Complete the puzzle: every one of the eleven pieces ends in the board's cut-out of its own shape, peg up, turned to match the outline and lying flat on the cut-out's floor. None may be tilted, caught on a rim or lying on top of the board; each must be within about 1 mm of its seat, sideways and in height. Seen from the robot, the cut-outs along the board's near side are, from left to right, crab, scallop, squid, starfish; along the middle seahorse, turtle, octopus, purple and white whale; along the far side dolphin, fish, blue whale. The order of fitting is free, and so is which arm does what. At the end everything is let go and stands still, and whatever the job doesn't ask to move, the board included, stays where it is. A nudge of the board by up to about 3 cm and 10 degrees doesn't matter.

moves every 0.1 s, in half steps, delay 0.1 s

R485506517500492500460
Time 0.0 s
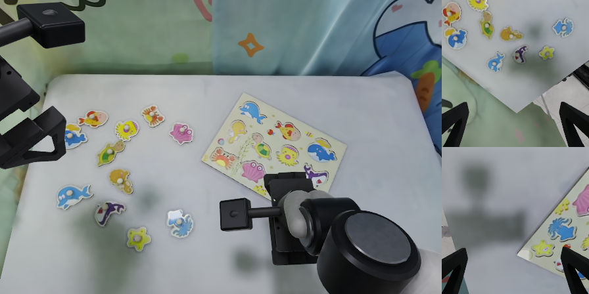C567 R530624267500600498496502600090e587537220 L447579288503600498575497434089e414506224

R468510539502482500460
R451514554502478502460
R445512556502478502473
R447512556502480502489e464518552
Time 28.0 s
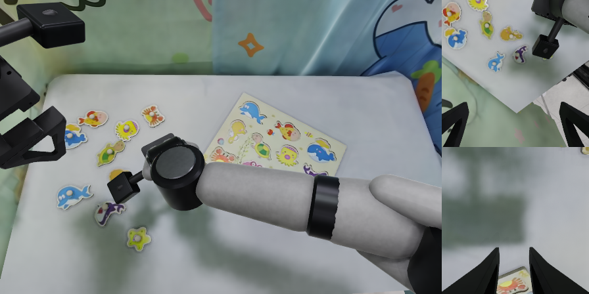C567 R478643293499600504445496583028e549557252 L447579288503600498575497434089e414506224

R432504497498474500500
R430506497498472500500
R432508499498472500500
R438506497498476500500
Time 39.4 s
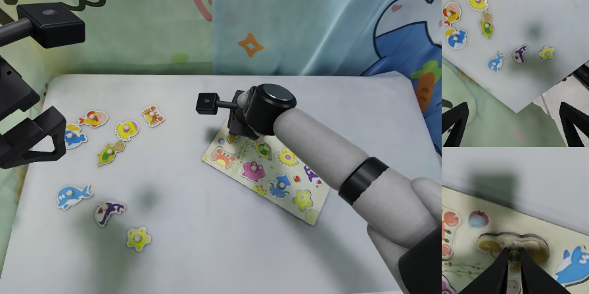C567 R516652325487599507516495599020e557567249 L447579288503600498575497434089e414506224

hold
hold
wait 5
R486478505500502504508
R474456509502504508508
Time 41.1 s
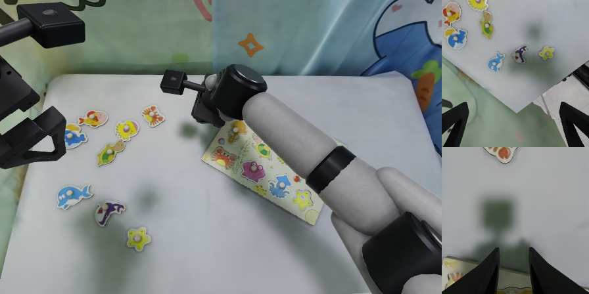C567 R490643330469594512524496597028e547570252 L447579288503600498575497434089e414506224

R427502513501504514500
R425506513501504514500
R427508513501506514500
R432508509501504512500
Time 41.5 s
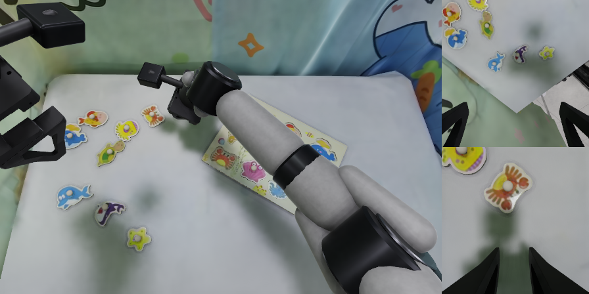C567 R477644333461591514529498596028e538573253 L447579288503600498575497434089e414506224

R452504506502502508500
R464504506502502508500
R470506509502504508500
R474512505500504506500
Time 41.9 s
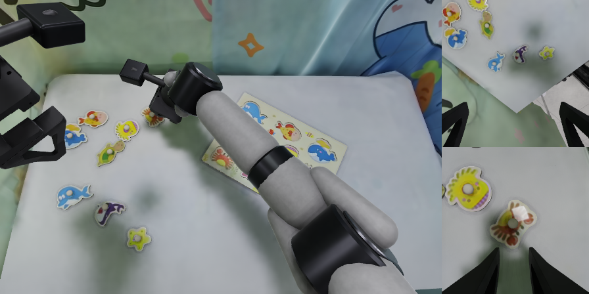C567 R469645334456588515531499595028e531575254 L447579288503600498575497434089e414506224

R472510503500502506500
R476504505
R486506505502502504500
R490506504
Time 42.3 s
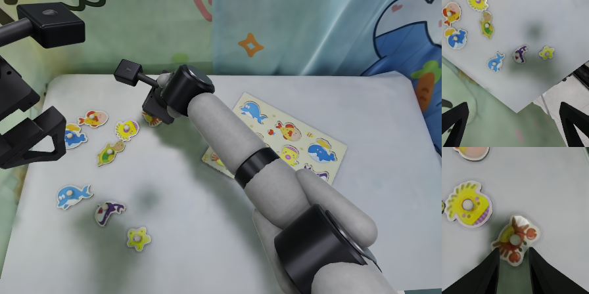C567 R464646335453587516532500595028e528576254 L447579288503600498575497434089e414506224

R492510502502502504500
R492510502
R492510502500502504500
R492506504500502504500
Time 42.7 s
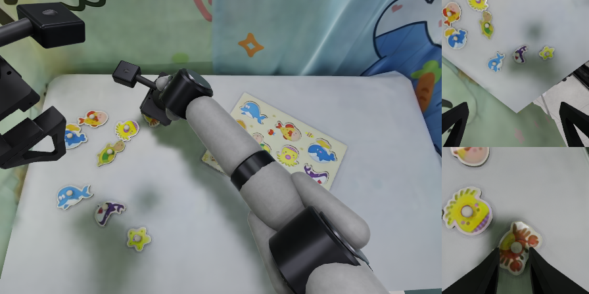C567 R463648335451586516532500595028e526576254 L447579288503600498575497434089e414506224

R494504504
R496502502
hold
hold
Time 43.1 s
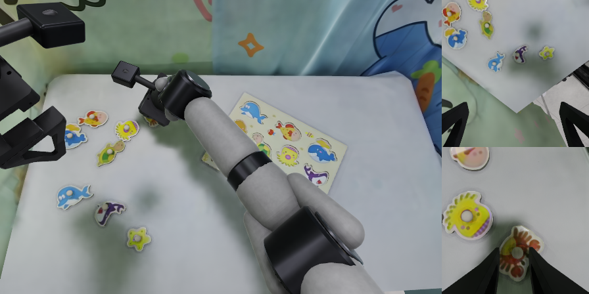C567 R462648335450585516533501595028e525576254 L447579288503600498575497434089e414506224

hold
R504508502
R504516502
R504514500
R502512500
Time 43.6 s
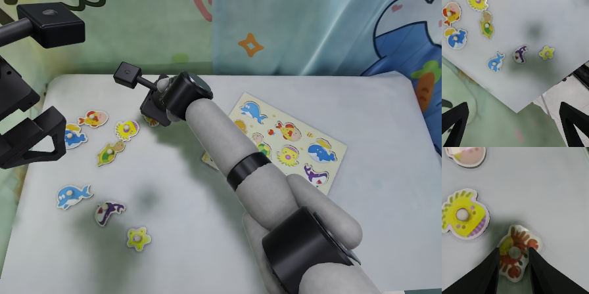C567 R463650335451585517533501594028e525577253 L447579288503600498575497434089e414506224

R498508502
R500510500
R500508500
R500508500
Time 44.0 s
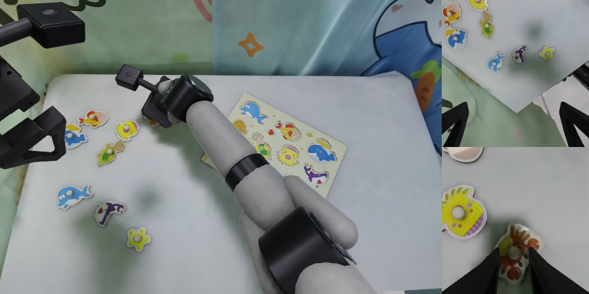C567 R463652336451585517533500594028e524577253 L447579288503600498575497434089e414506224

R500508500
R498508498
R498506500
hold
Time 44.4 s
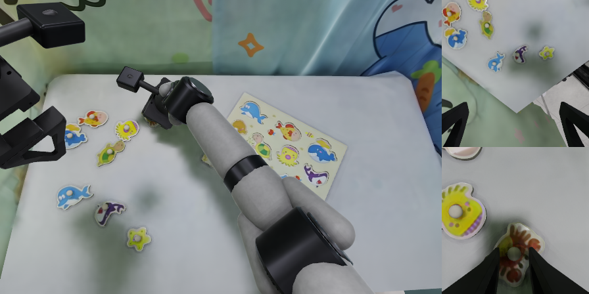C567 R463653336451585517533500594028e523577253 L447579288503600498575497434089e414506224

hold
hold
hold
hold
R500500500502500500473
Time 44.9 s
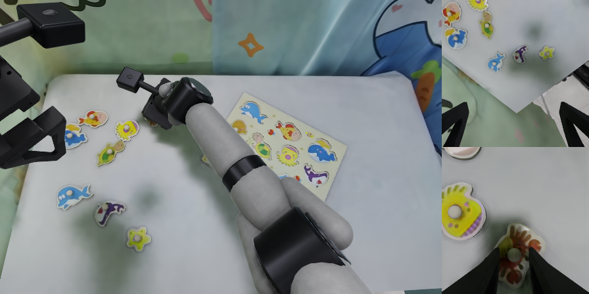C567 R463653336451585517533500594028e523577253 L447579288503600498575497434089e414506224

R502500500502500500473
R500500498500500500486
R502502498498500500491
R502502498500500500491
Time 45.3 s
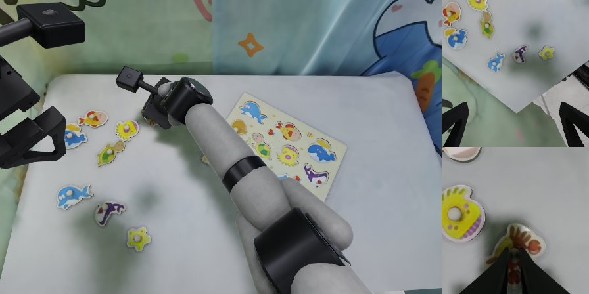C567 R462653336450585518533500594011e525577253 L447579288503600498575497434089e414506224

R500500500500500500491
R510478492498496500491
R519454485496492500491
R543452476496488500491
R563464471496488498491
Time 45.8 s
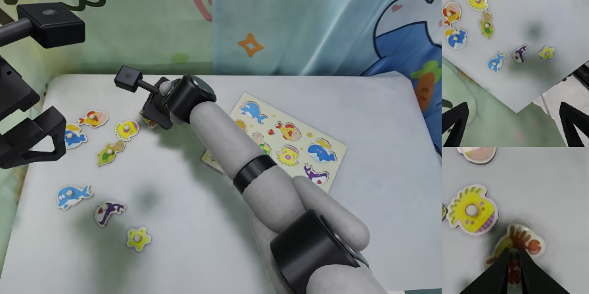C567 R465645332448584513526502596011e534577252 L447579288503600498575497434089e414506224

R572482463494488496491
R572492459492488498491
R568494457494488500491
R566494457494488500491
